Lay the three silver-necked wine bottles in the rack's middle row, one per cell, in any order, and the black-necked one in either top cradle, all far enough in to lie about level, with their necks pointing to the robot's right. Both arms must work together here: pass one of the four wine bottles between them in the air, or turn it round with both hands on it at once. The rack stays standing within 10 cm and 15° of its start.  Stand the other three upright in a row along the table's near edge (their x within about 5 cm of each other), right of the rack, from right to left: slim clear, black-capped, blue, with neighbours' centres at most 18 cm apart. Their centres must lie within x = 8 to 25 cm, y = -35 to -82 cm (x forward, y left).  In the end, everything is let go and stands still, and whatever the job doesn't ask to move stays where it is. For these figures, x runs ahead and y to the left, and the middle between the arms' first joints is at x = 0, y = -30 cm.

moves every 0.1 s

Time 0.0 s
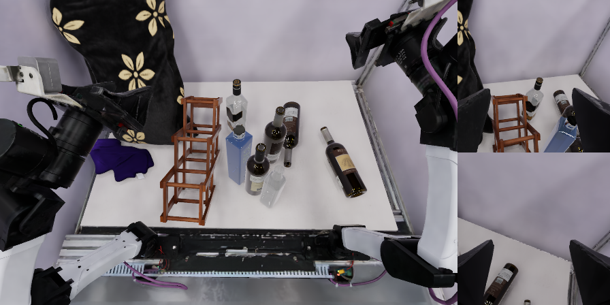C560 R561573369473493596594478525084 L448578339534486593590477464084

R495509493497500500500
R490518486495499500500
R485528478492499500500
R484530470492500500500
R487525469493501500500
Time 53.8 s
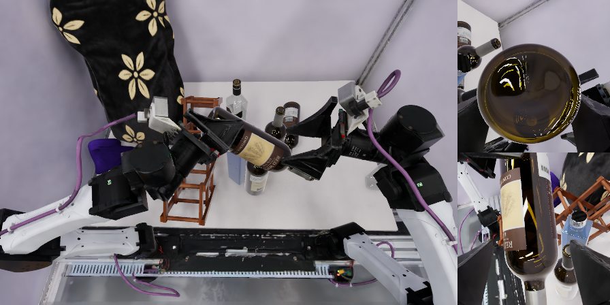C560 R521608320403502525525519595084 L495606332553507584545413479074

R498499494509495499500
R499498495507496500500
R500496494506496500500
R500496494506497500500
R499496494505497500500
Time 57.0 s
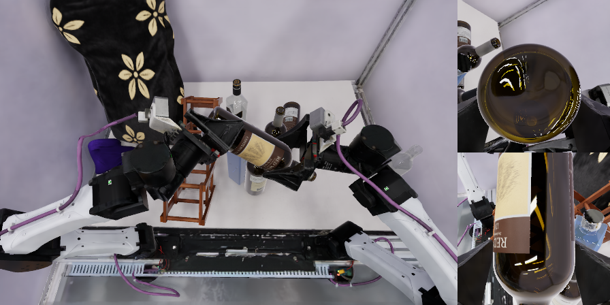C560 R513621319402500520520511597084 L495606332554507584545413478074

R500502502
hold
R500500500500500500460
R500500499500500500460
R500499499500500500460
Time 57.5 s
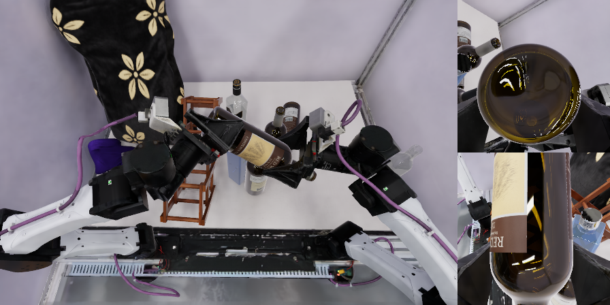C560 R513621319402500521521511597074 L495606332554507584545413478074

R500500499500500500460
R500500499500500500460
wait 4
R500493499503499502490 L501509500499500505490
R501486498505500503490 L502519501499500509490
R501481498507500504490 L502528501498500514514
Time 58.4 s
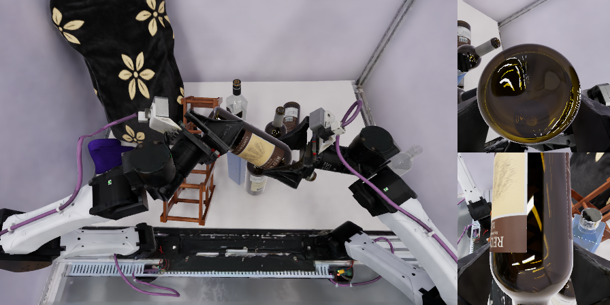C560 R513621319402500521521511597074 L495606332554507584545413478074

R501476498509500506490 L502537501497500518511
R501476498509500506490 L496537491498500518510
R502475498510500506490 L491537482499501520500
R502475498510500506490 L483536470500500521500
R502475499510500506490 L476534465501499521500
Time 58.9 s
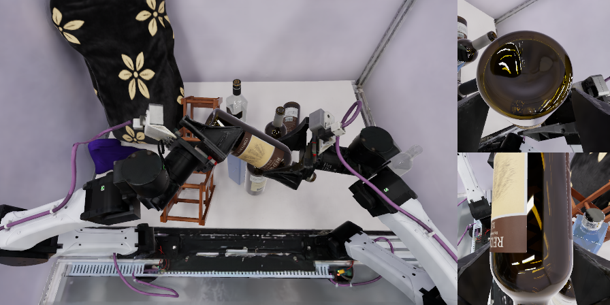C560 R513621318402500520520511597074 L494605325556505583542412477083

R502476501509501506490 L479535474501498521500
R502477502509501505490 L472532489501502526500
R502477501509501505490 L465531504501505532500
R502478500508501505490 L473532505501506533500
R503488497509500502490 L472527506499511532500
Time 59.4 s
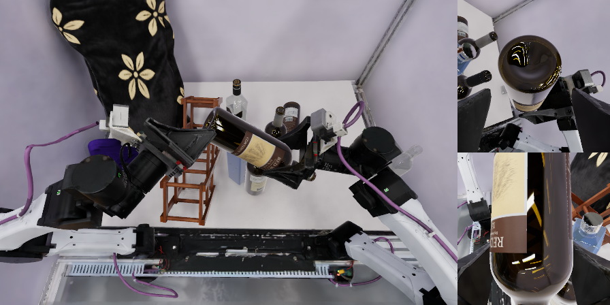C560 R512620318402498520519509598074 L481598322558505581540412476083

R505499495508500499490 L475530508496515534500
R507510493508500496490 L473531513494517536500
R510526490507500492490 L474531513494519533500
R511543489504500489490 L484538508491524531500
R511558490502500485490 L490544508489526529500
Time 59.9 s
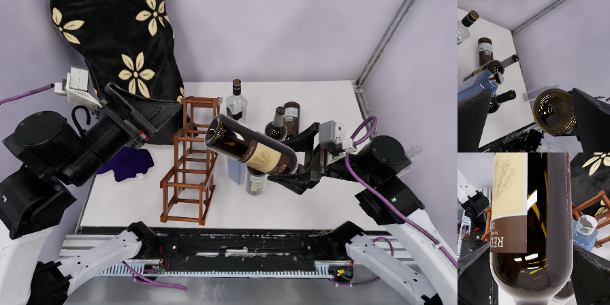C560 R515621315402498520520495598074 L464592334555511583555420474083

R508551494499500487490 L502543499487526523500
R508552494499500486490 L500539498488526519500
R509553493500500486490 L494534498490525515500
R512559490501500484490 L479525507493519514500
R510550491500500487490 L486524502493517511500
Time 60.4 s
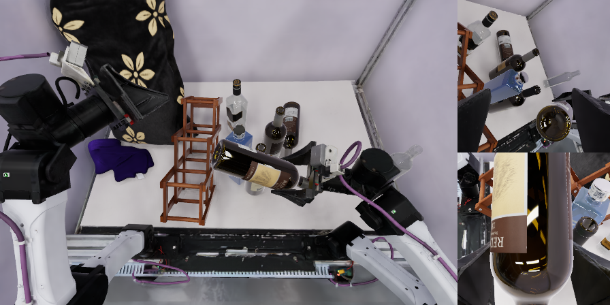C560 R519636313403510522521489597074 L456594342562520576563429468083

R510550491500500486490 L489526502493518509500
R510552491500499486490 L486527502493518508500
R511559488501498484490 L475523509495515508500
R509550488499497487490 L482520503495513506500
R508551489500497486490 L487522500494514504500
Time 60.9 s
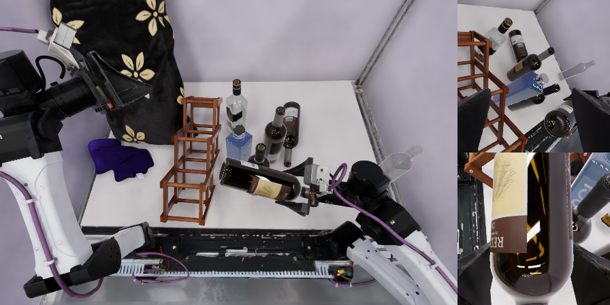C560 R523651311406521526523481596074 L447596351567524571566437459083

R508551491500497485490 L487525502492513502500
R509557491502497484490 L482520503494512502500
R507550491500497486490 L486519500494510501500
R504548493500497486490 L491521497492510500500
R500541496500497487490 L496520493492509498500
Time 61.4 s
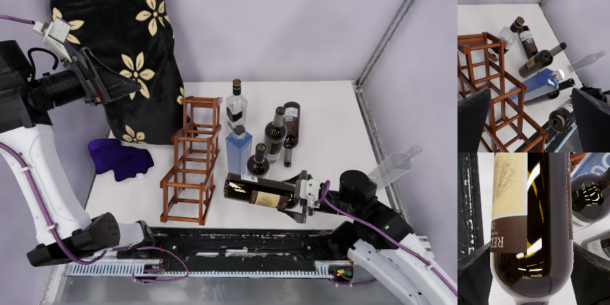C560 R526665310410533528519474595074 L439598356570526567567442453083

R497538497501497488490 L497516492492508498500
R497536499500497489490 L497516493492507497500
R498531500500498491490 L499516493491506496500
R496522501501498494490 L502516491490505496500
R493515501502497496490 L504515489489505495500
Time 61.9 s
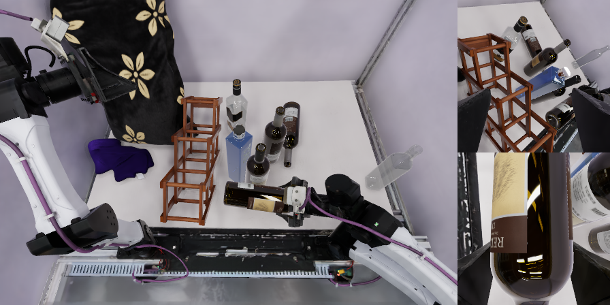C560 R526675310415544528516471594074 L436599358571526565567446449083

R490512500502496497490 L505514489489504495500
R489511500501496497490 L505514489489504494500
R490512500501496497490 L505514489489504494500
R490511499501496497490 L505514489489504494500
R492509498501496498490 L504514490489504494500
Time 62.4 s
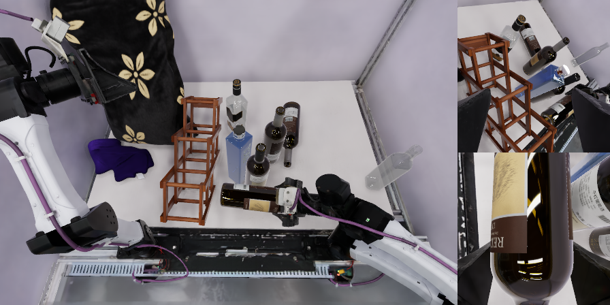C560 R523678311417548528514469594074 L437599357572526564566445448083

R494507497501496499490 L504513491489502495500
R496505497500497500490 L504510490490501495500
R496505496500497500490 L505506489492501496500
R496504495500496501490 L505504490493501497500
R496504495500496501490 L504503492494500498500
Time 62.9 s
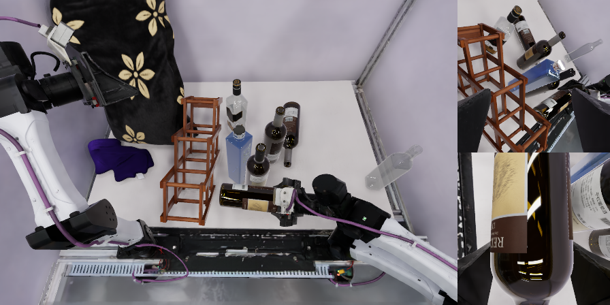C560 R523680312418549528513468594074 L437602356575528560563440450083

R497504495499496501490 L503502495496500498500
R497502495499496501490 L501501498
R497500495499497501490
R497499496
R498500497
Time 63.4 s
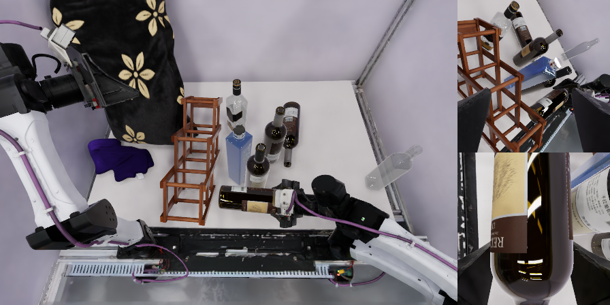C560 R522680311417549526511469594074 L438602354575529560562438452083

R499500498
hold
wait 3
R496499501
R492497501500500501490
R488494502
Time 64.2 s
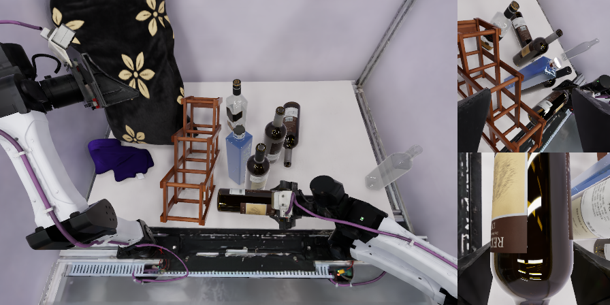C560 R521680309416549523508469595074 L438602354575529560562438452083

R487491505502502502490
R486489507502504502490
R486486508503505503490
R490483510503505504490
R494482511503506504490
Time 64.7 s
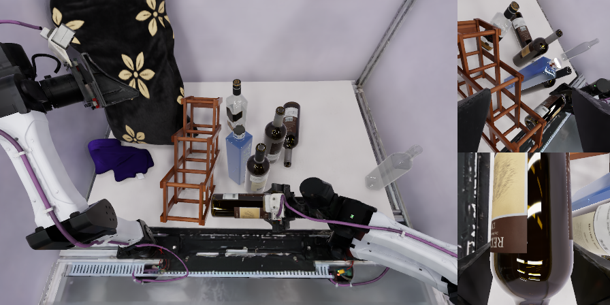C560 R516682308416551520504470595074 L438602354575529560562438452083

R497482512503506504490
R498482511503506504490
R498483510503505504490
R498483510503505504490
R493484510503504504490
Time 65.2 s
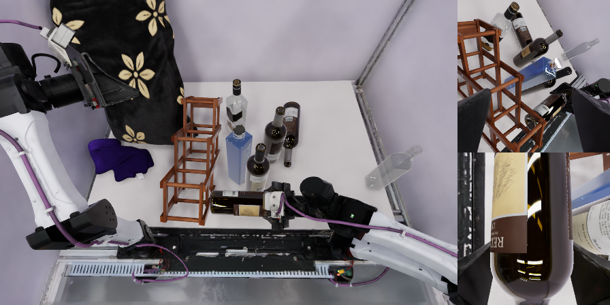C560 R516681309416550523507469595074 L438602355575529560562438452083

R488487508503503503490
R490492506502502502490
R490497502
R491498502
R490497502
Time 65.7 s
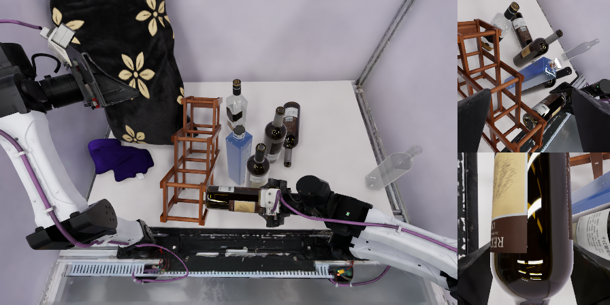C560 R512679311416548525510468594074 L438602355575529560562438452083

R489497502
R489497501
R489497501
R491497501
R495497501
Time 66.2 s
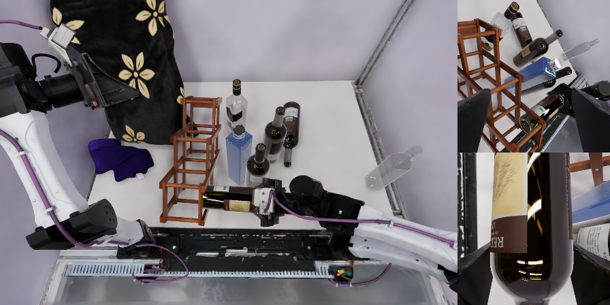C560 R509679311416548525510468594074 L438602355575529560562438452083

R497497500
R498496500
R498496500
R499497500
R499498500
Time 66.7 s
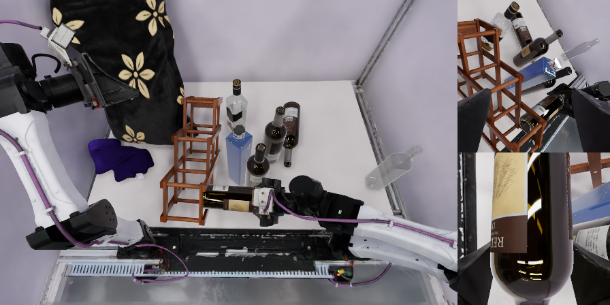C560 R508678312416548525510468594074 L438602355575529560562438452083

hold
hold
R492499501
R484499502
R475498503
R470497504500501502490
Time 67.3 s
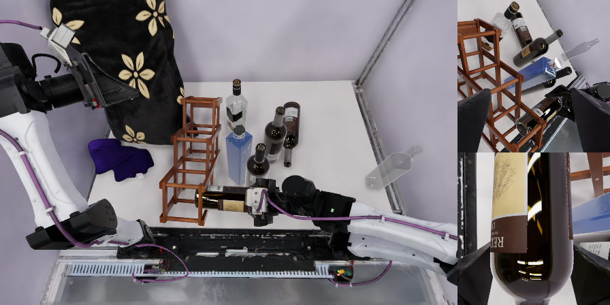C560 R503678312416548525509468594074 L438602355575529560562438452083

R465497505
R461497505
R461497506
R464497505
R478497504
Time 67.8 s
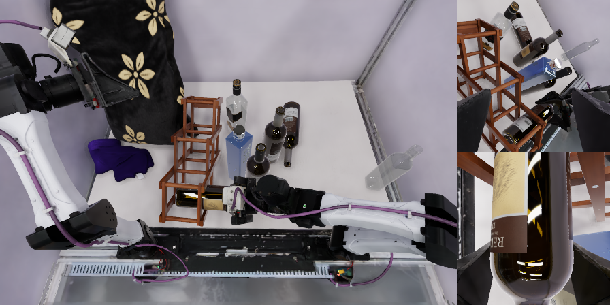C560 R489679313416548524509468594074 L438602355575529560562438452083

R490497503
R499497502
R501498502
R501498502
R501498502
R495498502
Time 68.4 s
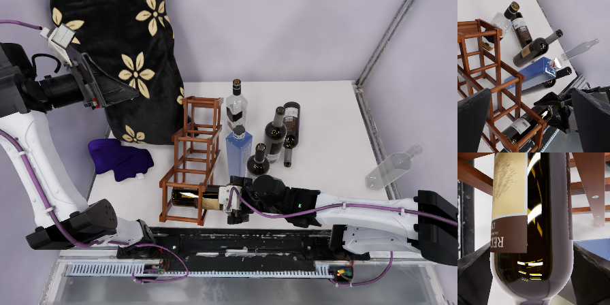C560 R487678313415547525510468594074 L438602355575529560562438452083

R489498502
R481498503
R477499502
R483500502
R486500502
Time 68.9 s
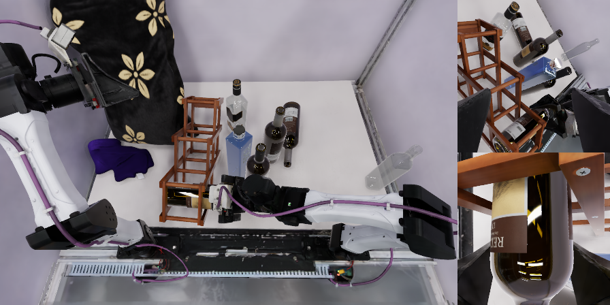C560 R481678314415547525510468594074 L438602355575529560562438452083

R488500502
R487500502
R488501501
R490503501
R492505502
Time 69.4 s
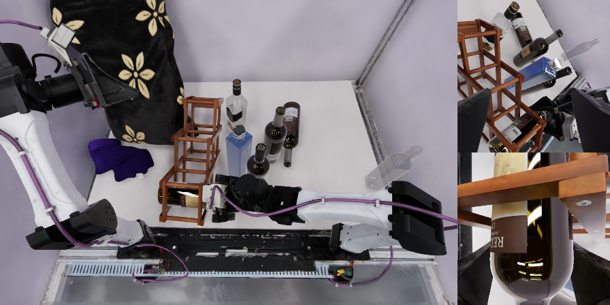C560 R477678314415547525510468594074 L438602355575529560562438452083

R492506502
R493506502
R495504501
R498503501
R500504501
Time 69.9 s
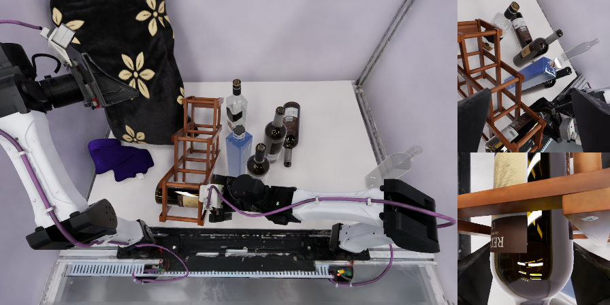C560 R475679314415546525510468594074 L438602355575529560562438452083

R500504500
R500503500
R501503501
R502503501
R502503501
R502503501
R502503501
R502503501
R502503500
R502503500
R508517498498500493514
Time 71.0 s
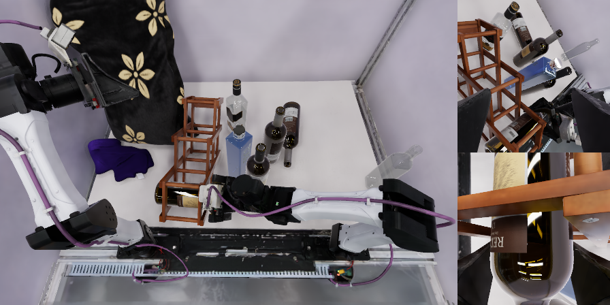C560 R474679314415546525510468594074 L438602355575529560562438452083

R515531496496500488510
R518537495495500486510
R519529491495500485500
R519519486495500485500
R519502482495500485500
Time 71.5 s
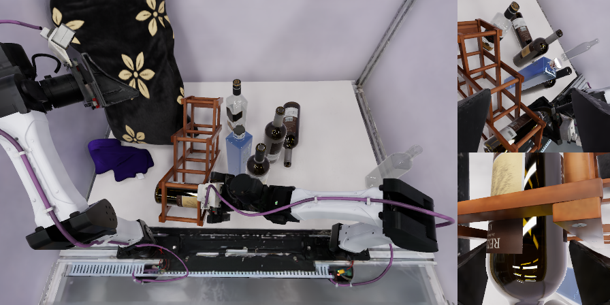C560 R473677314415546526511467594083 L438602355575529560562438452083

R519489476496500486500
R525472483493503487500
R531463493492506488500
R534461509490509488500
R537472516488511486500
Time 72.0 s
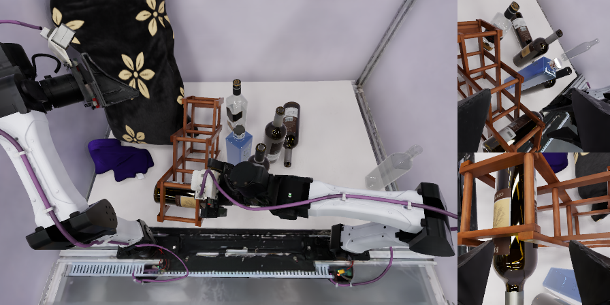C560 R473650313413541529517470594083 L438602355575529560562438452083

R537488527486513482500
R533498531484512481500
R527505535483512482500
R523513539482511482500
R523525534482509483500
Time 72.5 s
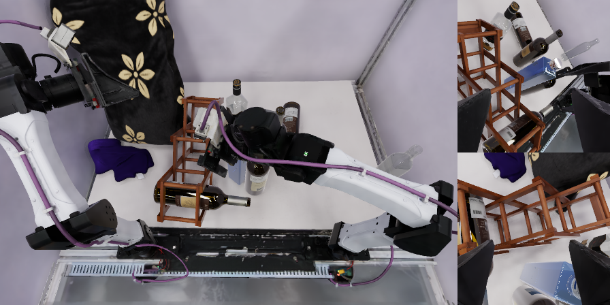C560 R477628334419540544537476590083 L438602355575529560562438452083

R522530530482507485500
R522533525482506487500
R522533525482505488500
R522533527483506490500
R522534527483506491500
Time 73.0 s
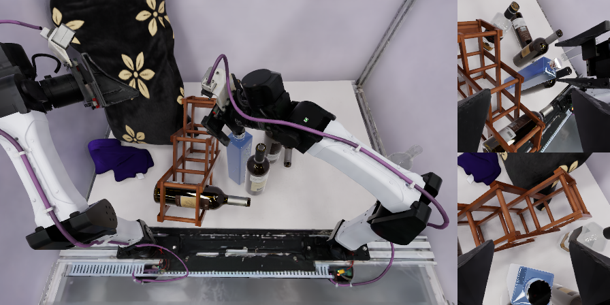C560 R481623352425541552549483585083 L438602355575529560562438452083

R523537527483506491500
R522538527482505492500
R523539527482505493500
R524543526482505493480
R525547524482505494480
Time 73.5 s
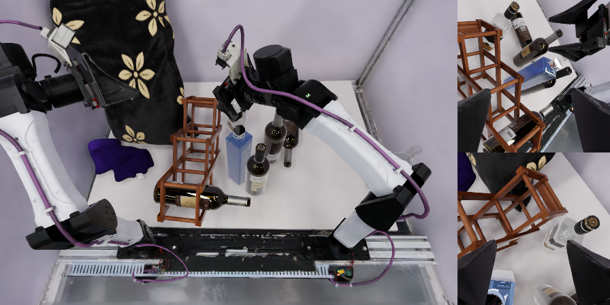C560 R488622369431542559560489579071 L438602355575529560562438452083

R524548523483505494486
R523551522483505495500
R522552523485505497500
R521552522485505497500
R519555519486504497500
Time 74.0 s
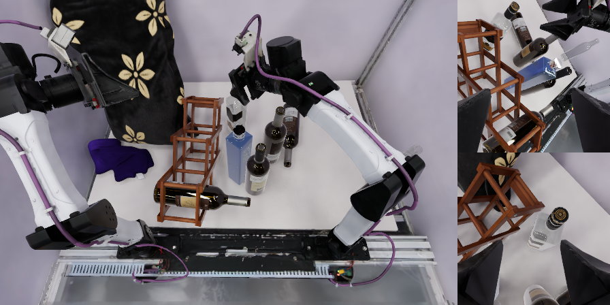C560 R497627384436541565569493572064 L438602355575529560562438452083

R515559514485503497500
R511561509484502496500
R509558504484502496500
R507553501485501496500
R507552498485500496500
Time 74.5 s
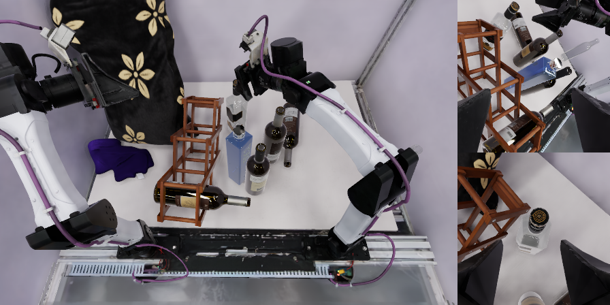C560 R500632392439540568573496568064 L438602355575529560562438452083

R506551497485500495500
R506552496485500495500
R505554495484500495500
R506554495484500495500
R506554496484501494500
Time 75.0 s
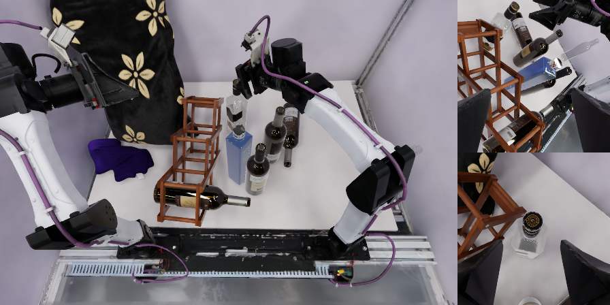C560 R500633395440539570575497566064 L438602355575529560562438452083

R506553494484500494500
R506552491484500494500
R506549489485499493500
R507548489485499493500
R507548488485499493500
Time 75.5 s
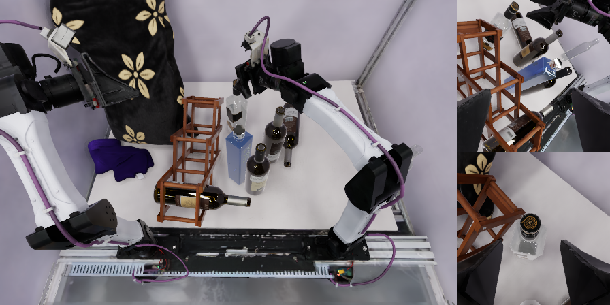C560 R500635396440539570575498566064 L438602355575529560562438452083

R507548488485499493500
R506544488486499494500
R505533489488499495500
R503521490491499496500
R502510492494499498500
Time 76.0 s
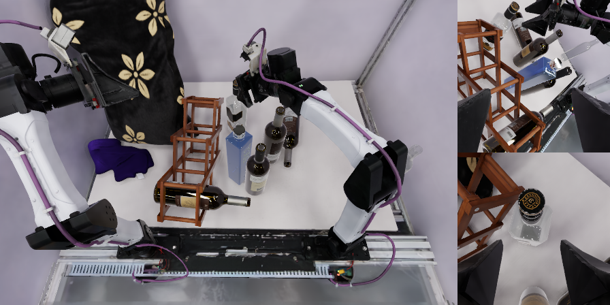C560 R502645394442549565575501566064 L438602355575529560562438452083

R501504495497499499500
R500500497
R500498499
R500497501
R500497501
R500496501
R500496501
R500496501
R500497501
R500497501
R500497501
R494501509
R489505517
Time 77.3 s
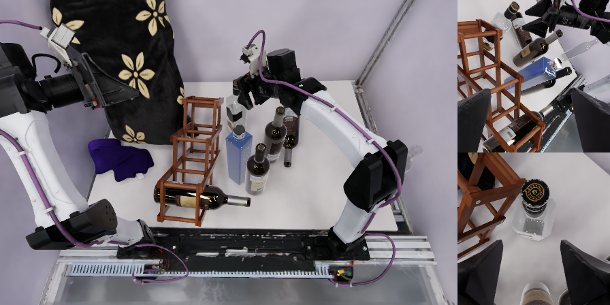C560 R502647393442552563575503566064 L438602355575529560562438452083

R483509523
R479511526
R479510523
R480506521
R485499514503500501500
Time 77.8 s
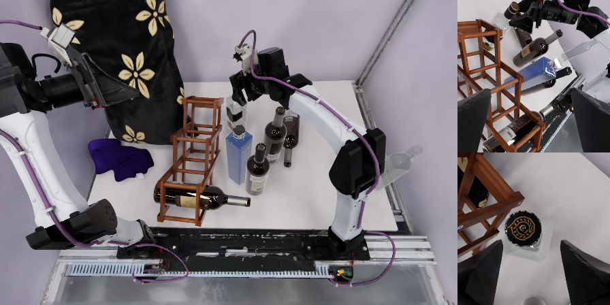C560 R497653402443553563575503566064 L438602355575529560562438452083

R489496508503500501500
R492494503
R492493502503500501500
R492494502
R493495501
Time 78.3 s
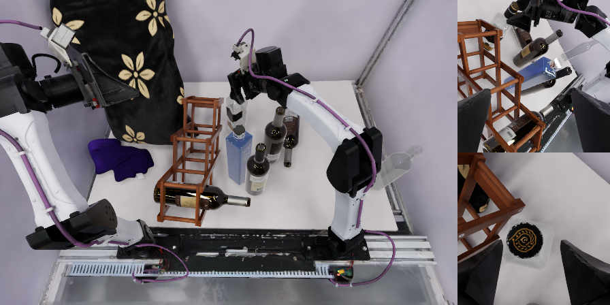C560 R495652402442551563574503567064 L438602355575529560562438452083

R496499501
R499501502
R501502502500501499460
R501502501500501499460
R502501500500501499460
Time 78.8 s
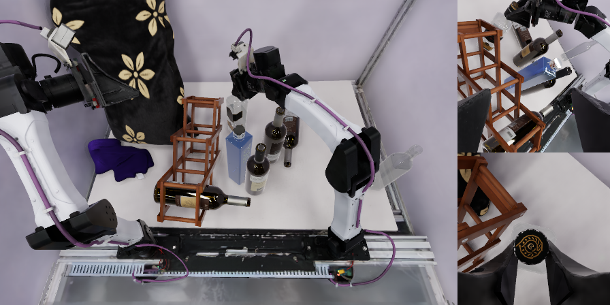C560 R494652403442550564575502567029 L438602355575529560562438452083

R501500499500500499471
R502501500500500500472
R502501500499500500472
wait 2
R503490499501500500490
R505479499502500501490
R507471499
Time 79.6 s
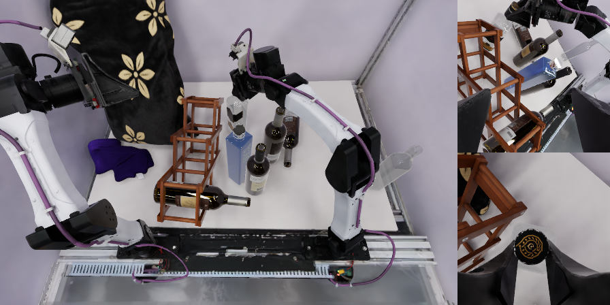C560 R495652402442552563575502566029 L438602355575529560562438452083

R507464499503500502490
R504465501505499503490
R502466503507499504490
R500466506509499505490
R499465507510499506490
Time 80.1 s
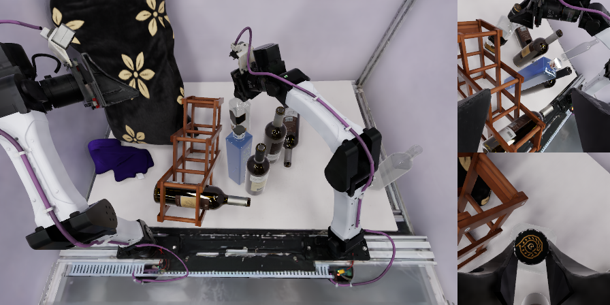C560 R496652400444557561575503566029 L438602355575529560562438452083

R499465507510499506490
R499465507510499506490
R499466507510499506490
R497467505509499506490
R496471503508498505490
R495475500507498504490
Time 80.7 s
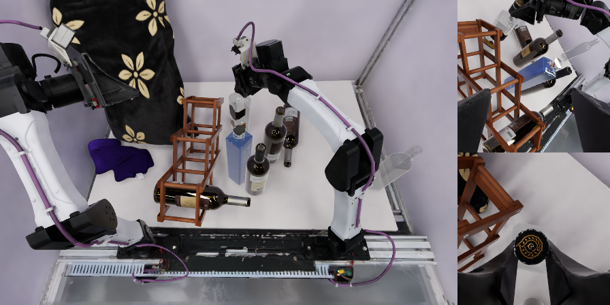C560 R496647403443552564575503566029 L438602355575529560562438452083

R497481498505498503490
R499487497503499502490
R500490496
R500494497
R500498498
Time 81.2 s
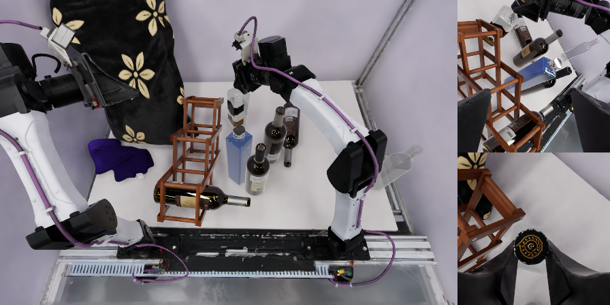C560 R496642403441548565575502567029 L438602355575529560562438452083

R500503500
R500505500
R500505501
R500505500
R501505501
R501505501
R500505501
R500505500
R500505500
R501505501
R510497499500503499490
R520488498501505498490
R532482495502507498490
R544475493503509498490
R550472491503510498490
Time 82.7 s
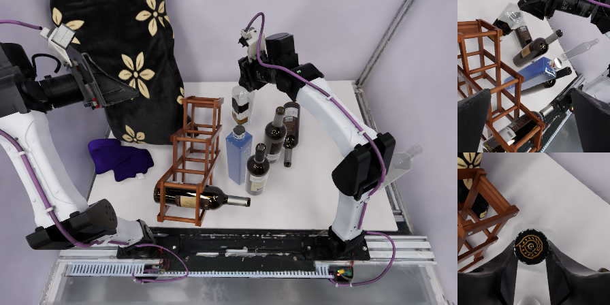C560 R502638402443546568577501564029 L438602355575529560562438452083

R552473490503510498490
R550480490502510498490
R549489489500510497490
R535500491498507497490
R534502490498507497490
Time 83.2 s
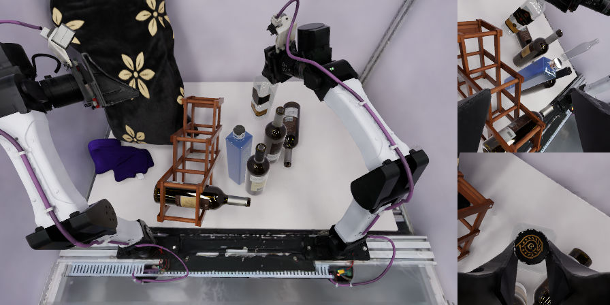C560 R519627399451542576583498555029 L438602355575529560562438452083

R536501489498507497490
R543499487499508498490
R536497490499507498490
R536496487500507498490
R534498483499506499490
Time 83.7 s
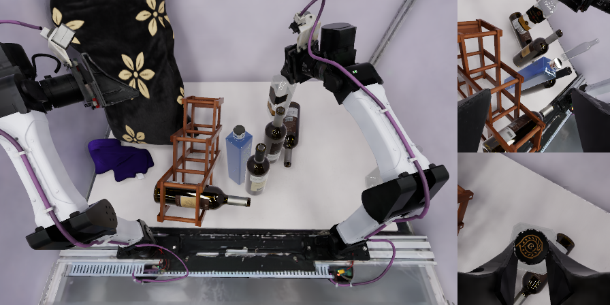C560 R533624396458542581588496547029 L438602355575529560562438452083

R538502479498507499490
R541506475497507499490
R543508474497508499490
R540511472496508500490
R525513480495504500490
